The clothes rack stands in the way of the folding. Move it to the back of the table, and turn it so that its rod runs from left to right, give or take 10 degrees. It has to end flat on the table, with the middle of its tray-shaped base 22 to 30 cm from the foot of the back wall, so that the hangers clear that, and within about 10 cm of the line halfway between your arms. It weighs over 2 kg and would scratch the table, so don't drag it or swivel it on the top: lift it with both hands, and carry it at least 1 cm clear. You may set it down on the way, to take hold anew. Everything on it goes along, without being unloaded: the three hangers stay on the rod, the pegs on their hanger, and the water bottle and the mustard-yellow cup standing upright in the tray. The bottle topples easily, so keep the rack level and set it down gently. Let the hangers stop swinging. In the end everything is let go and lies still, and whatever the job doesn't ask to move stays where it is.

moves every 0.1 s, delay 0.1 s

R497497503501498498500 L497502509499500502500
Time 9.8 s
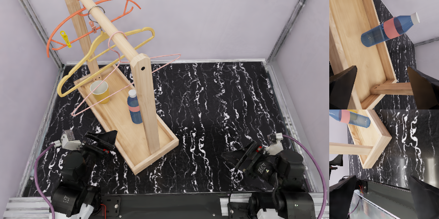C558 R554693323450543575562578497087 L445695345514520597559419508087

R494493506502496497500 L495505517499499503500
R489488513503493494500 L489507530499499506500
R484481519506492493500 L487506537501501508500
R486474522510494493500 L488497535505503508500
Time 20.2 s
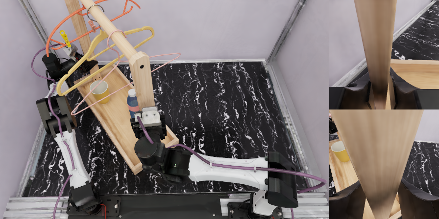C558 R484662349488504599599496512046 L415702450578499563563499422019

R501475499503498501490 L501470499
R503480499503499501490 L501471499504500501490
R504485499 L501472500505500501490
R504488499 L500472500506500501490
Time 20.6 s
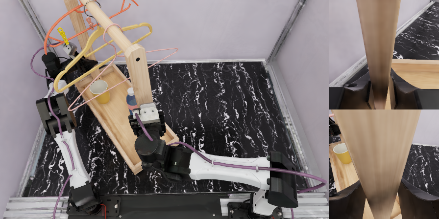C558 R483658349486502599599495514046 L415702449578500563563495422019

R505491499 L501473501507500502490
R505492499 L501475501507500502490
R505494499500501503490 L501476501508500503490
R505495499500501504490 L501478501508500503490
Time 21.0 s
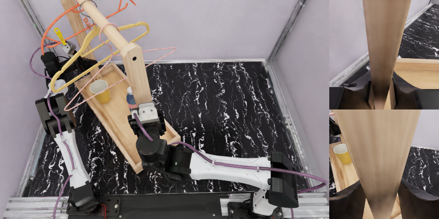C558 R483657349485501599599492515046 L415701449578500563563492422019

R504496500500501505490 L501479502509500504490
R503497500500501505490 L500480502508500504490
R502498500500501506490 L499481502508500504490
R501499500499501506490 L498483502508499503490
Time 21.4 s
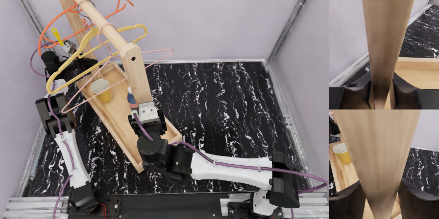C558 R484656349485501599599491515046 L416699449578500562562493422019

R501500500499501505490 L497486501507499503490
R499501500499500505490 L498491501506500503490
R498502500499500504490 L498496500504500502490
R498502500500500503490 L498499500503500502490
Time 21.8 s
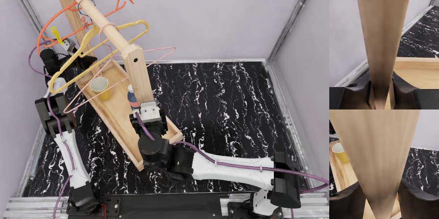C558 R485656349486501599599493514046 L416696450578499563563497422018

R498502500
R498502500
R498501500
R498501500
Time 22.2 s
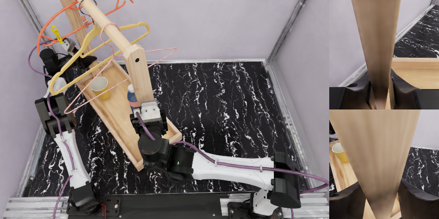C558 R485656349487501599599494513046 L416695450578498563563499422018

R498502500 L499502500
R498501500 L499502500
R498501500 L499502500
R498500500
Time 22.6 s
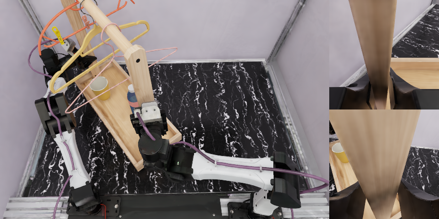C558 R485656349487501599599494513046 L415695450578498563563500422018

R498500500 L500502499
R498499500
R498499500
R498499500 L500502499
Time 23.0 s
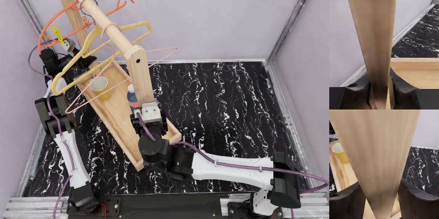C558 R485656349487501599599495513046 L415695450578498563563501422018

R498499500 L500502499
R498499500
hold
R498499500
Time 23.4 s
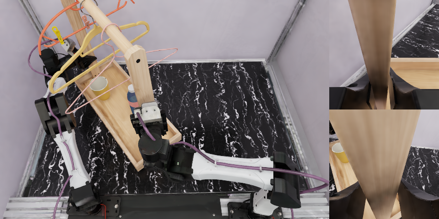C558 R485656349487501599599495513046 L415695450578498563563501422018

hold
R498499500
hold
hold
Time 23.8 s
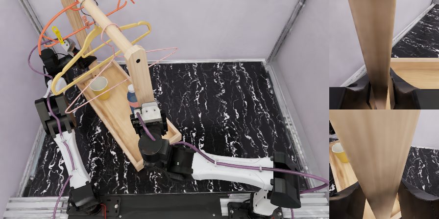C558 R485656349487501599599495513046 L415695450578498563563501422018

hold
hold
hold
hold
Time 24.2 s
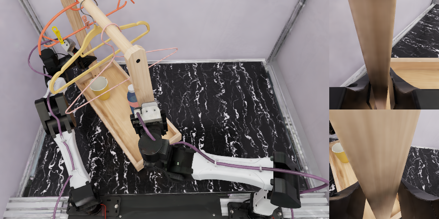C558 R485656349487501599599494513046 L415695450578498563563501422018

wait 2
L501502500
hold
R503497502500498501490 L501500500499499499490
R507495505 L501498499499498499490
R516490509500495501490 L502492498499496499490
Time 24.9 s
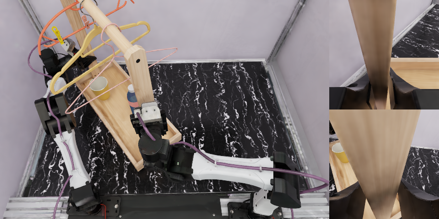C558 R485656349486501599599494514046 L415695450578498563563501422018

R524485513500493501490 L503487498499494499490
R534479518500490501490 L506481499500491499490
R541475522500489501490 L510476499500490499490
R532480515499491501490 L511480500500493500490
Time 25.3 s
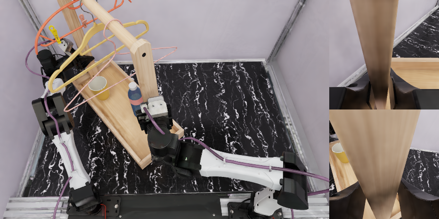C558 R491653354478501598597494522046 L413692448572498569569500428018

R533483515499491501490 L513482500500493500490
R534486516499491501490 L514487500500492500490
R528493513499493501490 L511496500499494500490
R528495514499492501490 L511497500500493500490
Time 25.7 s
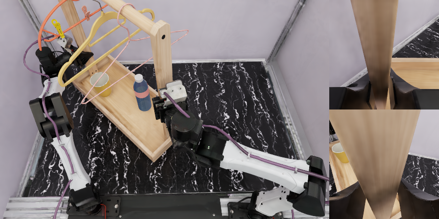C558 R500647360470501595595495530046 L414686447567499574574499433018

R528496514499492501490 L512496500501493500490
R533498518499491501490 L511498497501491500490
R534499518499490501490 L511496498502490501490
R533498517500490502490 L512493499504491501490
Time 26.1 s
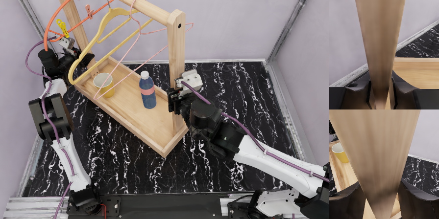C558 R508646366463503593593495537046 L416688445561502579579496439018

R531498516500490502490 L512490499505491502490
R528498515501490502490 L510489499506491502490
R526498515501490502490 L508488499507491502490
R525497514502490502490 L508487499508491502490
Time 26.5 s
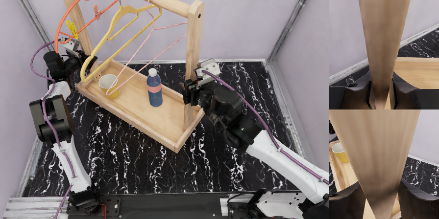C558 R518647372455505589589497545046 L419689442554505584584495446018

R526496515502490502490 L508486499508491502490
R525495515502490501490 L509484499509490502490
R525493514503489501490 L509482499510490502490
R524492515504489501490 L508481499510490502490
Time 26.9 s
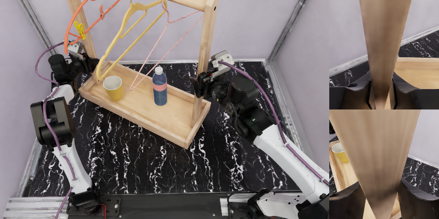C558 R527648379448506585585500552046 L422690439547508588588495454018

R523492517504489501490 L506480499511490502490
R522491520505488501490 L504480500511489502490
R520490524505487501490 L502481500512488502490
R520487527506486501490 L502479499513487502490
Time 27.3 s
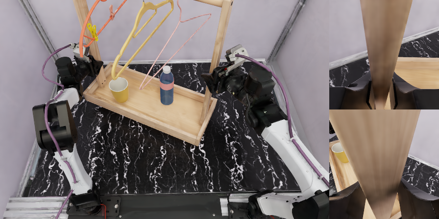C558 R536651385442508581581503558046 L426691436540511591592496461019

R520481527507485501490 L503476499513486502490
R521474527509484502490 L506472498514486501490
R522469527511484502490 L508468499516486501490
R523467528512483502490 L510466498517485502490
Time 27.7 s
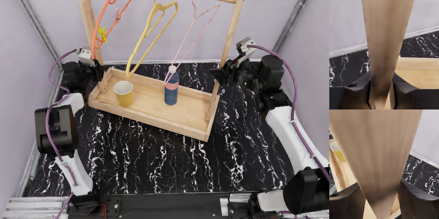C558 R545655395433511574574507567046 L429693431528515595596497472019

R524466529513483502490 L511467497517485502490
R516465520513486501490 L508468502517488502490
R516465520513486501490 L509469502518488502490
R520464521513486501490 L510470501518487502490
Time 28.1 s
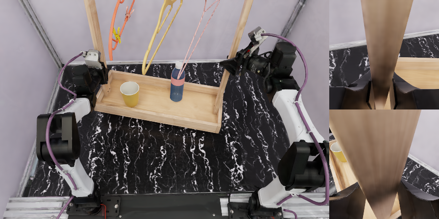C558 R553655404425509566566509574046 L433692427517515597599499483019

R514465516512488500490 L507472503517490502490
R513468513511487500490 L509474503516490502490
R513472510509488500490 L509475504516490502490
R514474511507489501490 L507478503516489502490
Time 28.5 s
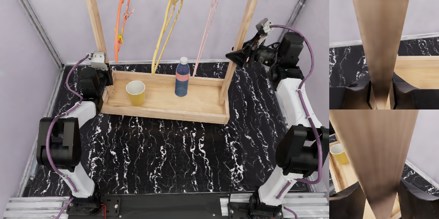C558 R559652413420505559559504580045 L437691424509514599600500490018

R512479509506488501490 L505480503516489502490
R509483503504490501490 L503481505515490502490
R507484500503491501490 L501482507515491503490
R505483497502492500490 L499482508515492503490
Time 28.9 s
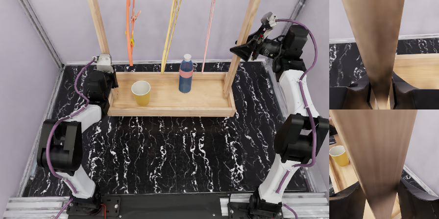C558 R563653419416503554554503584045 L441692421503514599600501497017

R504481494503493500490 L497481509516493502490
R502485491503494500490 L495485511516494502490
R501490488502496500490 L494490511515495503490
R500497487502496500490 L494496512515496503490
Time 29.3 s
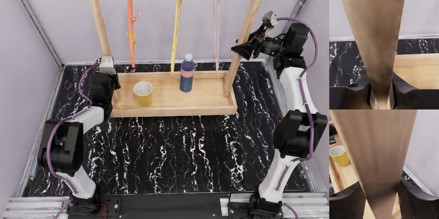C558 R564653421414502551551502586045 L442692420500513599600501500017

R499505487501496501490 L494502513514496503490
R500512488500496501490 L494508514513497503490
R500514488500497501490 L496512515513497503490
R501505487 L497506517514498502490
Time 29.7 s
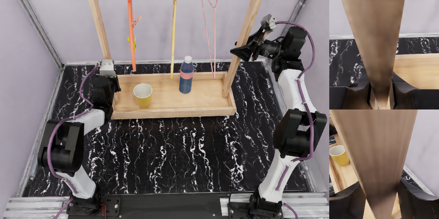C558 R564659421414502550550502586045 L441696419499513599600502501017

R501502487 L498504518515498502490
R501499487 L497502518515498502490
R500496487502498500490 L498499518515498502490
R500497487 L497500517514498502490
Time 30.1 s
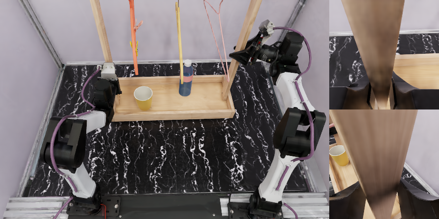C558 R564662421414501550550502586045 L442700419499513599600502501017

R501497487 L497501516514498502490
R501499486 L497502515514498502490
R501501486 L498504515513498502490
R501503486 L498506514512498502490
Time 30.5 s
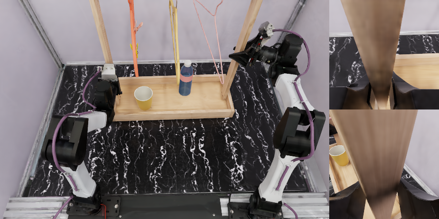C558 R564663421413500550550499587045 L442701420499511599600502501017

R501503486498498500490 L497506514512498502490
R501504486497498500490 L497506513512498502490
R501504486497498500490 L497505513512498502490
R501504486497498500490 L497505513511498503490
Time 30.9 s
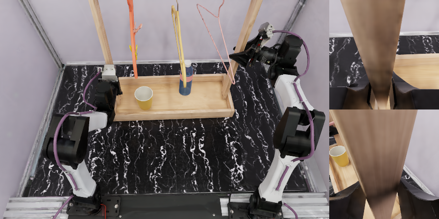C558 R564663421413499550550499587045 L442701420499509600600502501017

R501504486497498500490 L497505512510498503490
R501504486496498499490 L497505512510498503490
R501504486496498499490 L497505512510498503490
R500504487496498499490 L497505512510498502490
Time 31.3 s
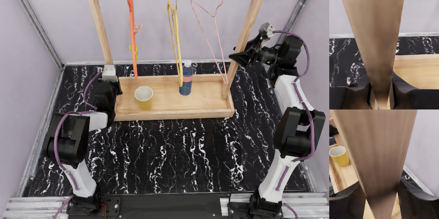C558 R564663421414499551551499586045 L442701421499507600600502501017

R498504488497497500490 L497505510508498502490
R497504490497497500490 L495505508506498502490
R497504492497496500490 L494505506504498502490
R496504494497496500490 L493505504503498502490
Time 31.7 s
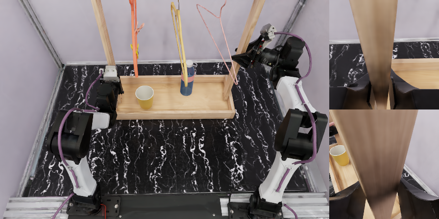C558 R565663419415500552552499585045 L443700422500501600600502500018

R496504495497496500490 L493505503501497502490
R496503495497496501490 L493505502500498502490
R496503496498496501490 L493505501499498502490
R496503496498496501490 L493505500499498502490
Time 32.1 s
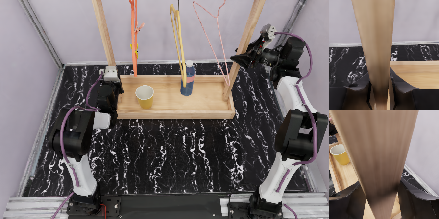C558 R565663419415500552552499585046 L443700423500498600600502500018

R496503496498496501490 L494505500498498501490
R496503497498496501490 L494505500498498501490
R496503497498496501490 L494505500498498501490
R496503497498497501490 L494505500498498501490
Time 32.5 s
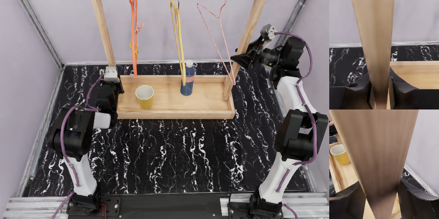C558 R565663419415501552552499585046 L443700423500497600600502500018

R496503497498497501490 L495505500498498501490
R497502497498497501490 L495505500498498501490
R497502497498497501490 L495505500498498501490
R497502497498497501490 L495505500498498501490
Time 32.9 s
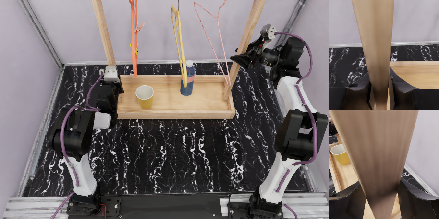C558 R565663419415501552552499585046 L443700423500497600600502500018

R497502497498497501490 L495505500
R497502497498497501490 L495504500
R497502498498497501490 L496505500
R498502499 L497504500
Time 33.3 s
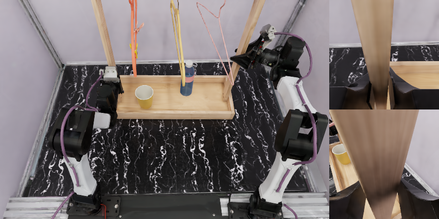C558 R565663418414500551551499586046 L443700423500497600600502500018

R498502499 L497504500
R498502499 L497504499
R498502499 L497504499
R499502499 L497504499
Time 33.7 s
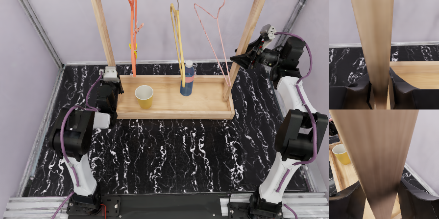C558 R565663418414500550550499586046 L443700423500497600600502500018

R499502499 L497504499
R499502499 L498504499
R499502500 L498504499
R499502500 L498504499
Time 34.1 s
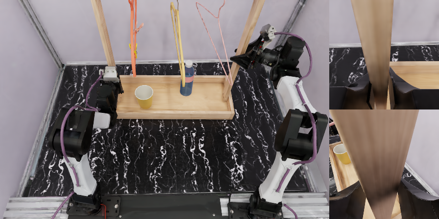C558 R565663418413500549549499587046 L443700423500497600600502500018

L498504499
L498504499
L499504499
L499504499
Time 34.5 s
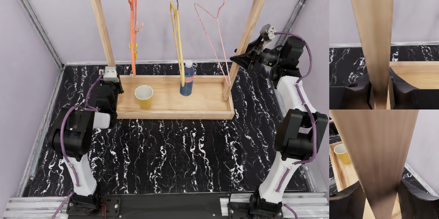C558 R565663418413500549549499587046 L443700423500497600600502500018

L499504499
L499504499
L498503500
L499504499
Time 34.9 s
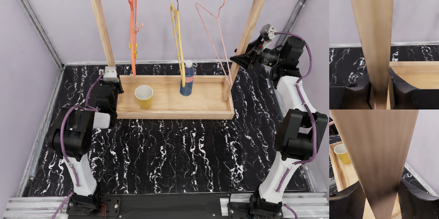C558 R565663418413500549549499587046 L443700423500497600600502500018

L499504499
L499503500
L499503500
L499503500
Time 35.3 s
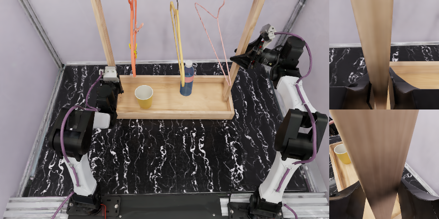C558 R564663418413500549549499587046 L442700423499498600600502501018

L499503499
L499503499
L499503499
L499503499
L499503500
L499503500
R501501500499501500540 L499503499499499501540
R501501500499501500540 L500503499499499501540
R501502501500501500538 L501503499499500500540
R510504514503510498505 L518503499499508495532
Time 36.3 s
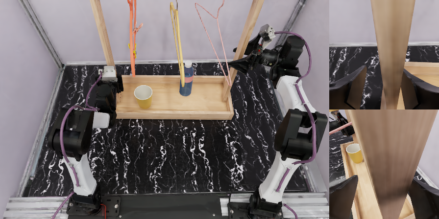C558 R561662413407500537537504593085 L436700423489498599599509511059

R515504520505514497500 L522503499500510493528
R515504520505514497500 L525502500500512493519
R517504519504514497500 L533499498502516493500
R518504517503514498500 L533499496502516493500
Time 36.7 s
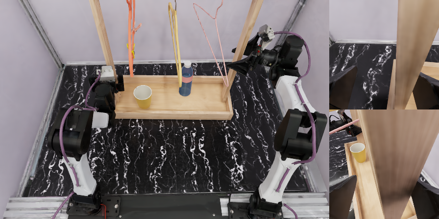C558 R561662413407500537537502593085 L433701423484499599598509516086

R525504510502514498500 L530500486501515494500
R532503505501515499500 L529500476501514495500
R539504500501518499500 L530497467502514496500
R539503497501520499500 L530488467505514496500
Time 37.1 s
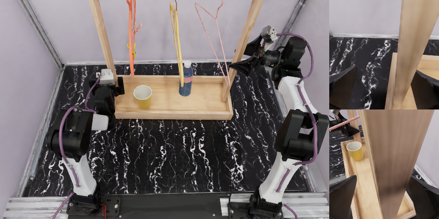C558 R566663412409500542542502591085 L433705418485504599599508515086

R534501498502520499500 L529484471507514495500
R526499503503518498500 L527485480507513495500
R524500507503517498500 L525487484506512496500
R522503508502516498500 L525489486505512496500
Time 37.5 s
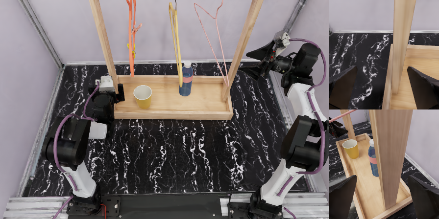C558 R573662408413500549549502587085 L435704411486502599599508513086

R522506508501515499500 L525490485505512496500
R522506508501515499500 L525489486505512496500
R523504508502515499500 L525489487505512496500
R519503509502514499500 L524490490505512496500
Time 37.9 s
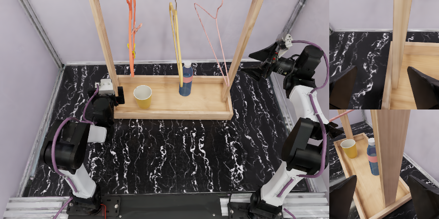C558 R576663406415500552552502585085 L435704407487502599599508513086

R518502509502513499500 L524490490505512496500
R518502509502512499500 L524490489504511496500
R518503508501512499500 L524491490504511496500
R517504509501512499500 L524490492504512496500
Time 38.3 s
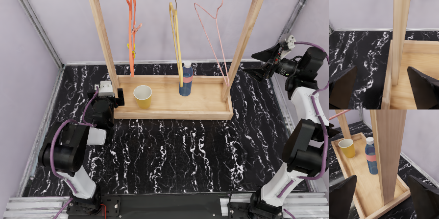C558 R578662406416500554554501584085 L435703405487502599599507513086

R513504509501511499500 L523493495504512496500
R511504509501510499500 L523495496503512496500
R511505510501510499500 L523495496503512496500
R511505510500510499500 L523494497503512496500
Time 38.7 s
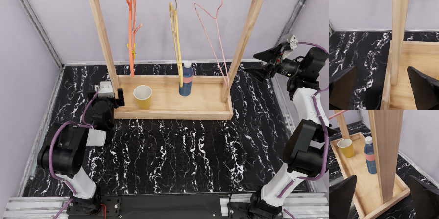C558 R578662406416500555555501584085 L435703404487501599599507513086

R510504510501510499500 L522494497503511497500
R510502509501509499500 L520493499503510497500
R508501507501507499500 L516495500503509498500
R505499506501505499500 L511498500501506499500
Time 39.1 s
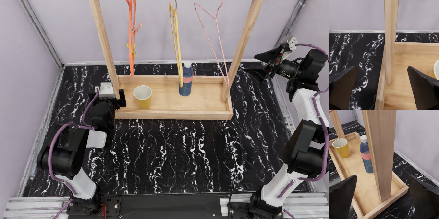C558 R580663407420501560560501580085 L439701403493499600600503508086

R503499504 L506500500500504500500
R500499501 L503502500
L501502500
R498498499 L499502500
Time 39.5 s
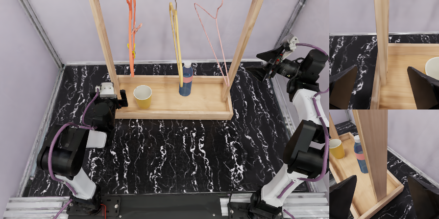C558 R581663408422501563563500578085 L441701403497498600600503503086

R499499499 L498502500
L498502500
L498502500
L498502500
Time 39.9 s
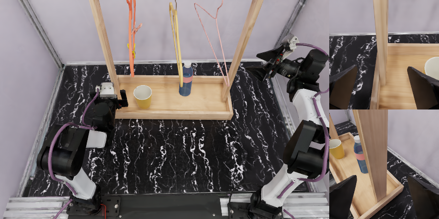C558 R581663408422501563563500578085 L441701403497498600600503503086

L498502500
L498502500
L498502500
L498502500
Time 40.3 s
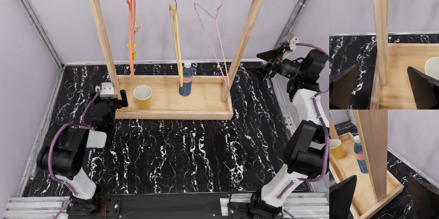C558 R581663408422501563563500578085 L441701403497498600600503503086

L499502500
hold
hold
hold
